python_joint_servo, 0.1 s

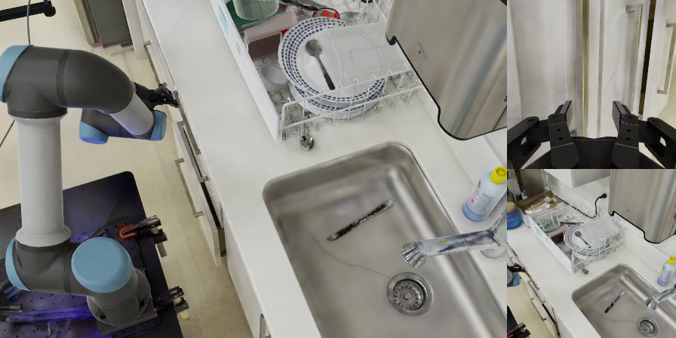R joints -116 -50 118 -179 -125 147, 268 518 -93, 65 -1 -76, -76 -1 -65, 46. Camera 132 -587 1419, 17 47 -86, 94 -34 0
arm.servo_j([-2.032, -0.864, 2.060, -3.121, -2.189, 2.558])
arm.gripper.move(0.046)

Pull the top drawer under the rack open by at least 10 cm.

arm.servo_j([-2.045, -0.846, 2.051, -3.142, -2.183, 2.547])
